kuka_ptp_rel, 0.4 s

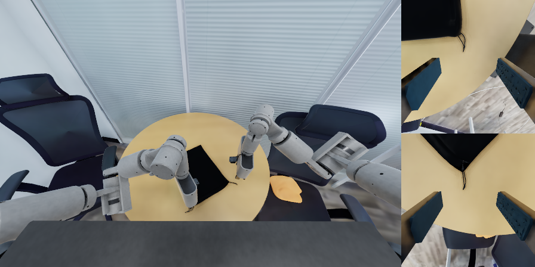R joints -33 81 39 -92 48 117 -17, 393 -189 152, 9 -2 -100, 97 -23 9, 66. L joints -129 -109 165 -100 -48 119 -39, 256 60 154, -12 -3 -99, -87 -47 12, 67. Torso joints 202. Base. Camera 60 0 738, 72 0 -70, 0 -100 0

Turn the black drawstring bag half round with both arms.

R: PTP_REL {A1 -0.45, A2 0.00, A3 0.00, A4 0.00, A5 -0.47, A6 -0.15, A7 -0.09}
R: GRIP(65.5)
L: PTP_REL {A1 0.36, A2 0.02, A3 -0.01, A4 0.06, A5 0.36, A6 0.02, A7 0.18}
L: GRIP(65.3)
SET_torso({t1 -24.8})
